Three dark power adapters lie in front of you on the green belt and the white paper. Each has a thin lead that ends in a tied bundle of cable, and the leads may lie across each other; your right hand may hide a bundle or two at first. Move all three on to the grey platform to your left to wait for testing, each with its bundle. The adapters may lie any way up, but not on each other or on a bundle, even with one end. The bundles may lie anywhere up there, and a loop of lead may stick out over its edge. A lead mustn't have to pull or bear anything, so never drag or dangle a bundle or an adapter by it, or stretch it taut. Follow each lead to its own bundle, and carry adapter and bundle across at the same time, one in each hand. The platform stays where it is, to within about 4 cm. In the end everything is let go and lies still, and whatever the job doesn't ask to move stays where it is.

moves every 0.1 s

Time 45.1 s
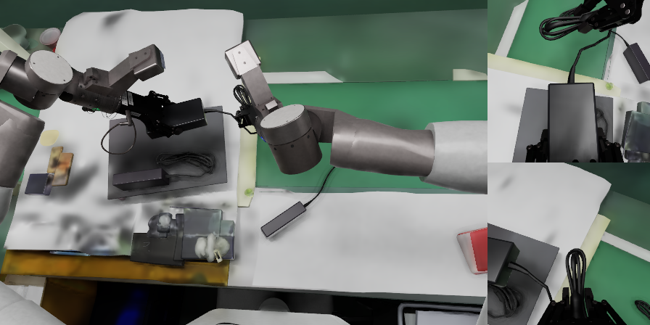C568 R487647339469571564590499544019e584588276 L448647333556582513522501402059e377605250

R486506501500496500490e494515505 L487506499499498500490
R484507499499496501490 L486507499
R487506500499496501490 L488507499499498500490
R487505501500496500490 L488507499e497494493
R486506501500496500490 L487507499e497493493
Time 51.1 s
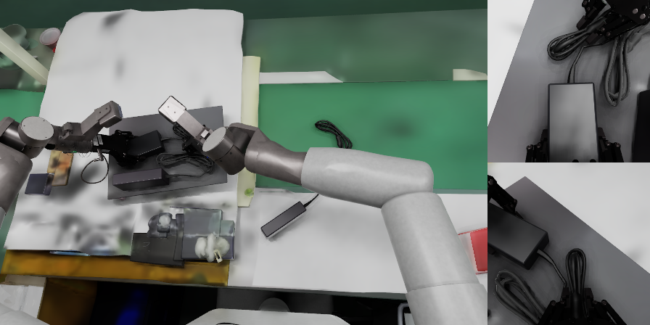C568 R442688341446571546564499577019e549621281 L408689334554582520534501406059e373607243

R499503498 L500503499
R500502499 L500502499
R500502499 L500502499
R500502499 L500502498
R500502499 L500502498
R500502499
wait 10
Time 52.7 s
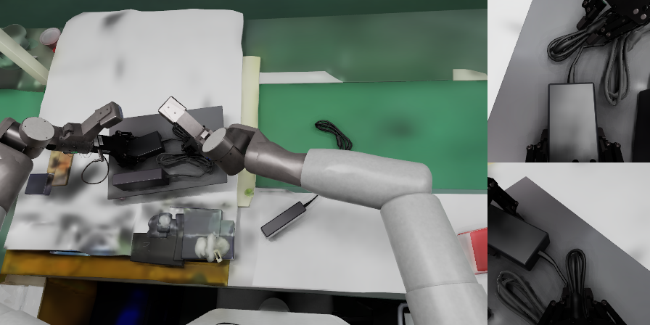C568 R441688340446571546564500576019e549622281 L408689334554582520534500406059e373607243

R501500500500499500514 L500500500500500500514
R501500500500499500514 L500500500500500500512
R500500500500500500512 L500500500500500500510
R499497502
R499497501
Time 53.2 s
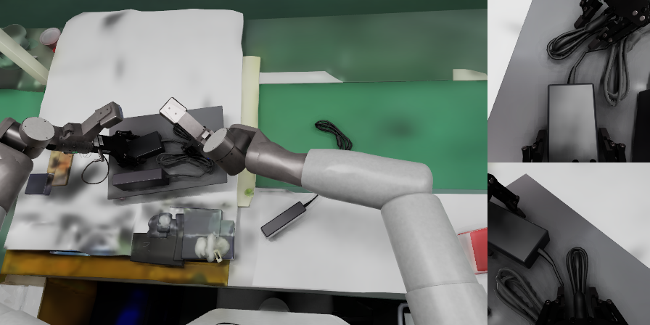C568 R442689340446571545564500577032e550622281 L408689334554582520534500406069e373607243

R499498501
R499498501
R500488501 L499489500
R500477501 L499478500
R501461502 L501461502
R503451503 L502451501
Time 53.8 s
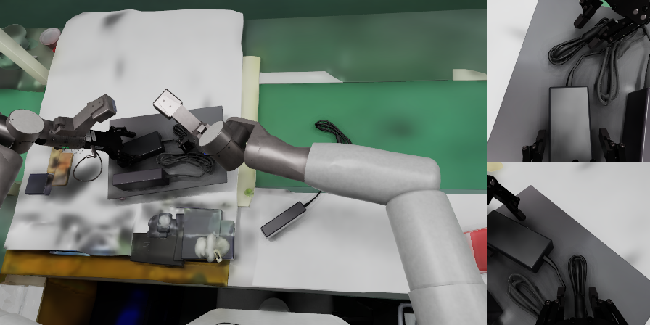C568 R441679339446571544564501577032e552618282 L408679333554582519534499406069e372605240

R515446504501500500524 L513446496502500499491
R528448504501500500524 L524448490502500500491
R541455506501501500516 L535456483501501500493
R546462505 L541462480
R530479504 L525479487
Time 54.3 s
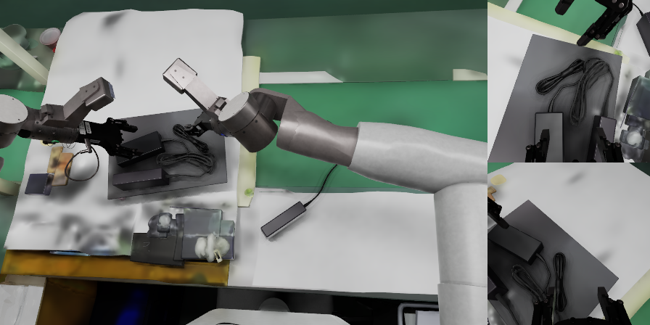C568 R457657340446571545564500577056e567608282 L421658326554582519534499406061e370603232

R511492503 L509491496
L499499500
hold
hold
R507503505e505500499
R526512518501503500500e517500497
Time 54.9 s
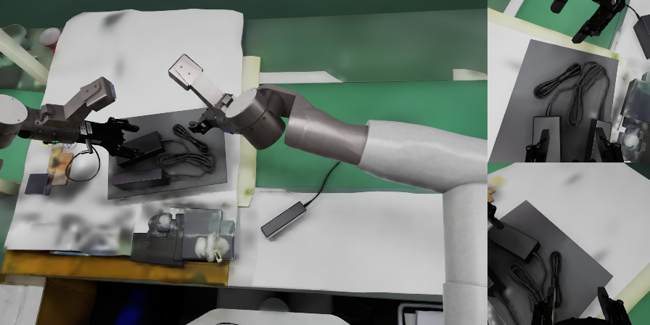C568 R460657341446571545564500577056e571607281 L422657325554582519534500406061e370602232

R553523534502507500500e533500493
R580535542503510499500e547501488
R602543542503510499500e557501480
R617550532502510498500e562501472
R627554519500510498500e563501464
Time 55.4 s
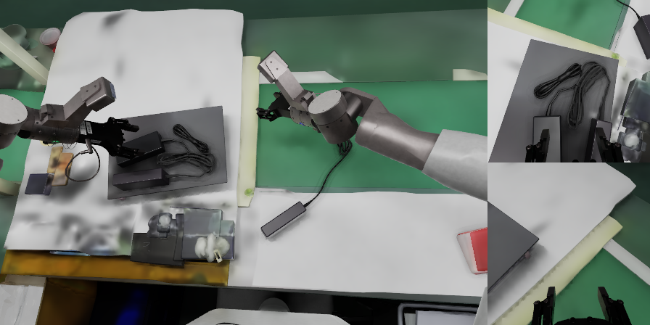C568 R505676357453568556575496567056e595607271 L422657325554582519534500406061e370602232

R626555500499508498500e560501458
R620553484498506499500e554500453
R604548469496504500500e546500453
R585540463496504500500e536500456
R561529466497503501500e525500465
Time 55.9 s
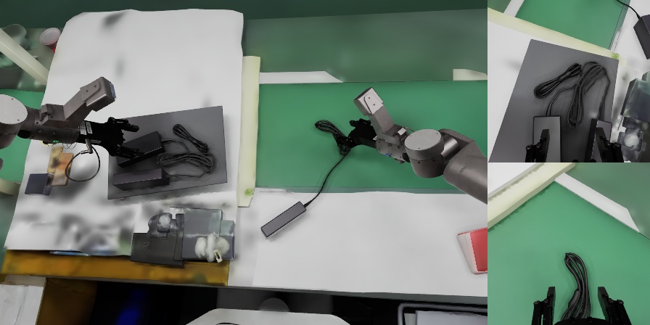C568 R555699345457570557579499561056e617608251 L422657325554582519534500406061e370602232

R535517477e514500478
R514506491e506500491
R502500498
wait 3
L502500501e500500500
L507500504501500499500e500500502
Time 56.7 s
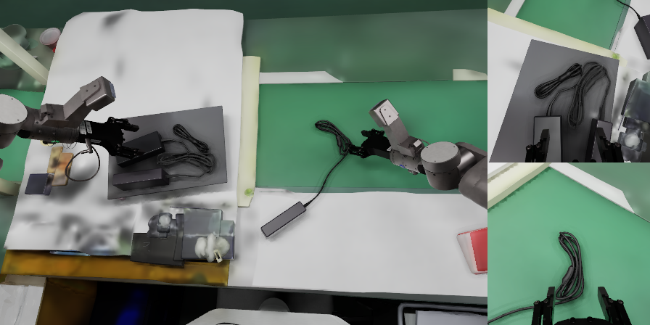C568 R561702340458571556580500560056e620608245 L422657326554582520535500406061e370602232

L515500507502500498500e501499505
L523501509503501498500e502499508
L530502510503502498500e503498511
L537502511503501497500e503498514
L542502511503501496500e504499515
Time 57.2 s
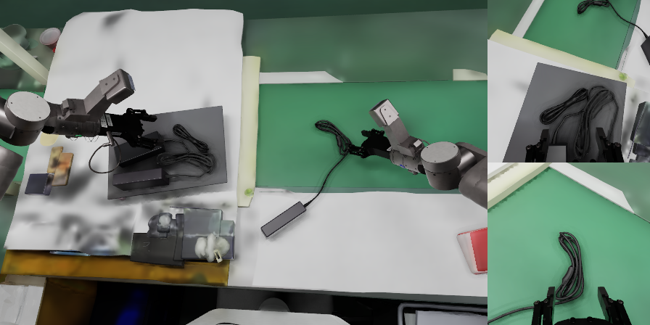C568 R561702340458571556580500560056e620608245 L436656332558577526535505407061e371602237

L547504510503501496500e505499517
L551504510503500495500e506499519
L554506506502499495500e507499520
L555509503501499495500e508500521
L556510499500499495500e509501523
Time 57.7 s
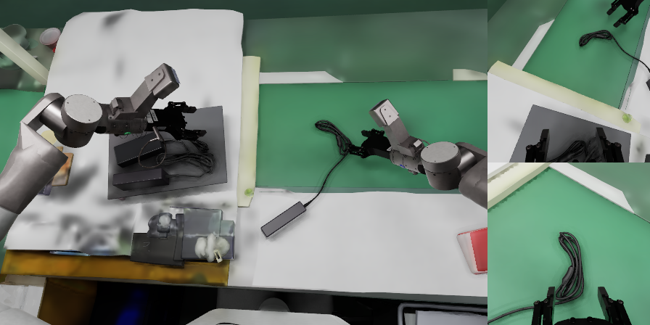C568 R561702340458571556580500560056e620608245 L461657337564569532539506408061e375602246

L556513495499498496500e511501523
L555516490498497497500e512502524
L553518484496497497500e513503524
L550521479495497498500e514504524
L546524475495497500500e515505524
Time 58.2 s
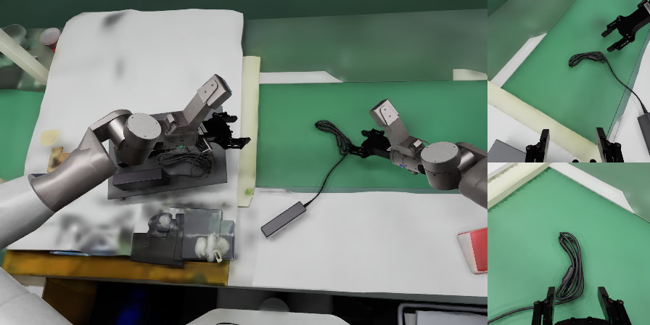C568 R561702341458571556580500560056e620608245 L486664332565567536548500412061e381603257

L542526470494497502500e516506523
L538528466492497503500e517507523
L533528462492497504500e518507522
L527529459493498506500e518507520
L522529455493499507500e518508519
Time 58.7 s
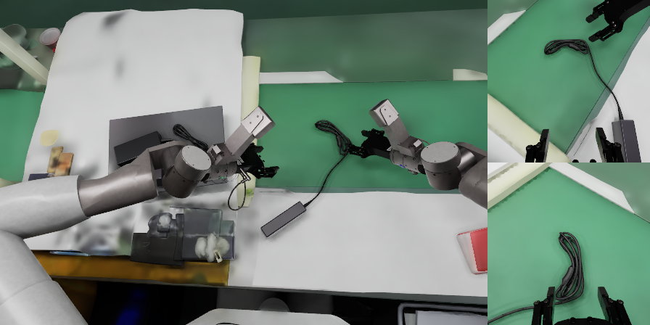C568 R561702341458571556580500560056e620608245 L500677316557576533556495417061e390606268

L517527454493500508500e518508518
L513525454493501509500e518508516
L509523455494501509500e518509515
L505520457495502509500e516509513
L502517459495503509500e515508511
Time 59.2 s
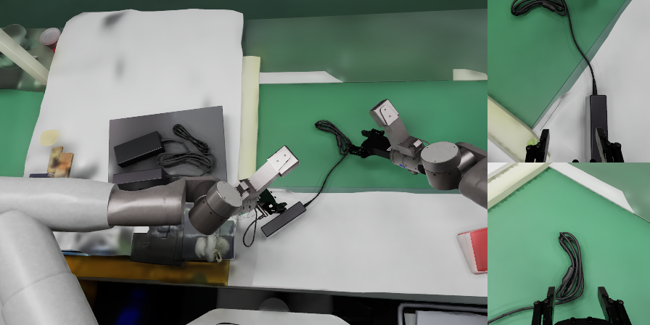C568 R561702341458571556580500560056e620608245 L503689296543587526557497418061e398609275

L500514463496503508500e514507510
L499512467497503507500e513506508
L498510471497503507500e511506507
L498507477497502505500e509505506
L499504483498502503500e507503504
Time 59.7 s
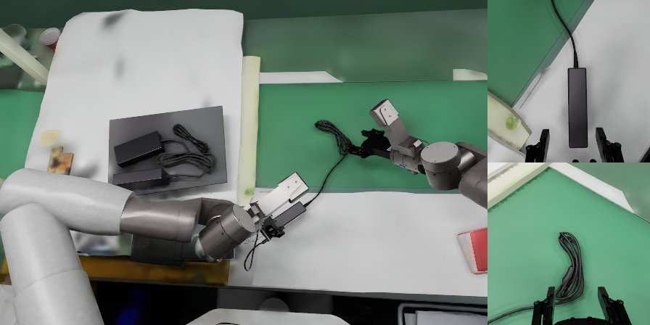C568 R561702341458571556580500560056e620608245 L501693283533592521555500417061e404612278

L500502489e504502503
L501502493e503502502
L501502496
L500501497
L500501497
L500501497
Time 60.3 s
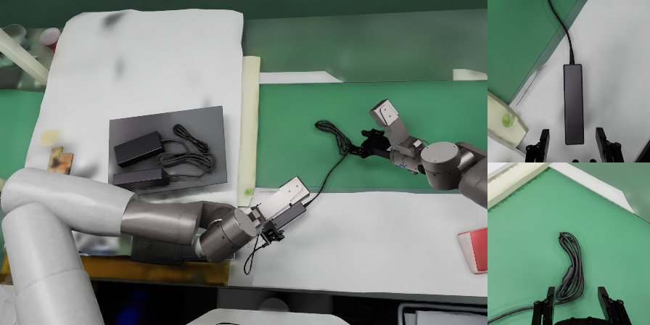C568 R561702341458571556580500560056e620608245 L501694281532592521555500416061e404612278

L500501497
hold
hold
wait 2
R498504504 L503504501
R495507508500499500500 L505508503
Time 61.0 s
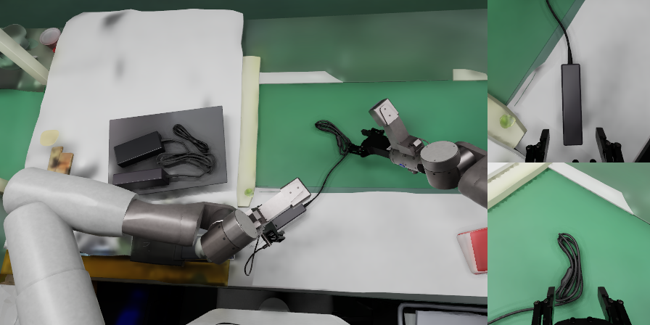C568 R560702342457571557580500560056e619608246 L502695281532592521554500416061e405613278

R493510509 L506510503
R493511509 L506511503
R492511508499498500500 L506511503
R492511508 L505511503
R493511509 L504511503
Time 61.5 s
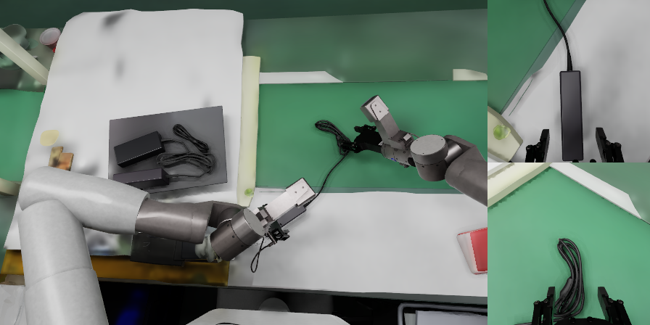C568 R557707347456571556579500562056e615610253 L504700283532592521554500416061e408616280

R493511508 L504511502
R495508505500499500500 L502507501
R495508504 L502507501
R496509505 L503508502
R495508504 L502508502
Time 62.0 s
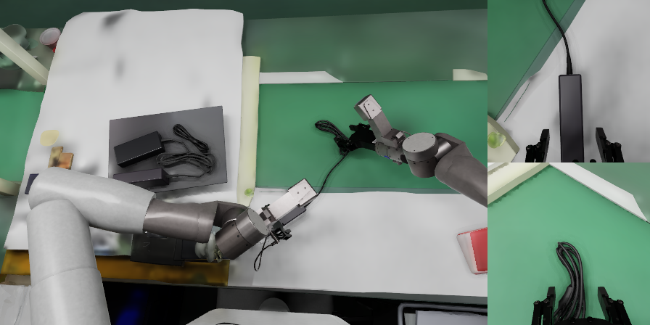C568 R555710350456571555578500563056e612613256 L506704283532592520554500416061e410618280

R495507504 L502507502
R495507504 L502506502
R495507504 L502506501
R496507503 L502505501
R496506502 L502505501
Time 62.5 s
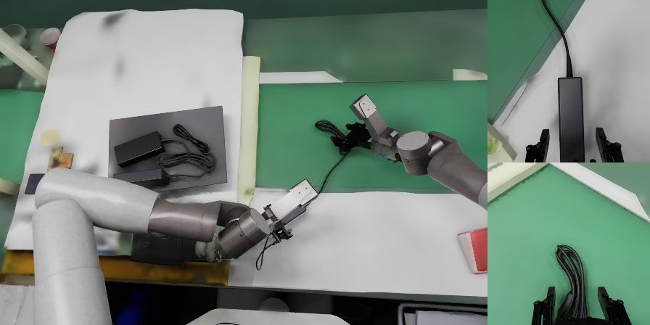C568 R554713352456571555578500563056e610615259 L507706284532592520554500416061e411620280

R496506502 L502505502
R496505502 L501505502
R497505502 L501504501
R497504502 L501504501
R497504502 L501503501
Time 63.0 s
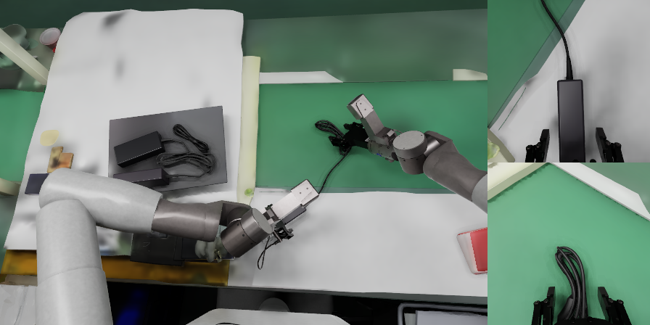C568 R552715353456571555578500563056e608616260 L507708284532592520554500416061e412621281

R497503501 L500502501
R498504501 L501502501
R497504502 L501503501
R497505502 L501504501
R497505502 L501504501
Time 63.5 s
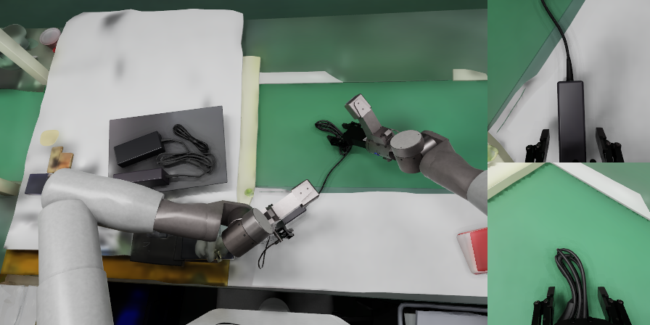C568 R552716354456571555578500563056e607617261 L508710285532592520554500416060e413621281

R497505502 L501504501
R496504502 L502504501
R496504501 L501504501
R498503500499499500460 L501502501500500501460
R499502500499499500460 L500501501500500501460
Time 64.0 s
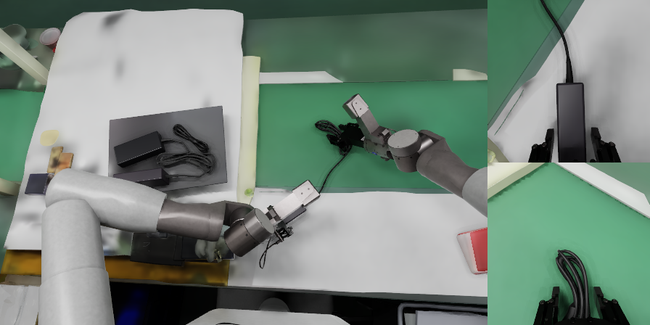C568 R551717355455571555578500563035e606618262 L508711285532593520554500416040e414622281

R500501501500500500460 L500500501500500500460
R499501500500500500475 L500499500500500500469
R499501500500500500476 L500499500500500500469
R499501500500500500476 L500500500500500500469
R500501500500500500476
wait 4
R499493498 L501492501
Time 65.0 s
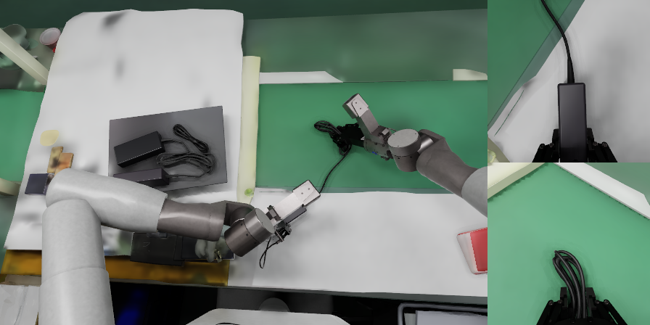C568 R550717355455571555578500563025e606617262 L508711285531593520554500416032e414622281

R498485497 L502484502
R497471496 L504470506
R497462496 L504462509
R498473499 L504473508
R499487502 L503489506
